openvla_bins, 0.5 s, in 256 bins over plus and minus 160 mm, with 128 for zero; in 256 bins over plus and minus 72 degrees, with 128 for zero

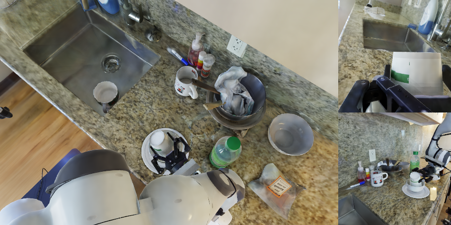R -33 102 846, -58 -70 42, 77 -63 1, 75. Camera 933, 0 -37 -93

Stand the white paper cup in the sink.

128 128 128 128 128 128 215
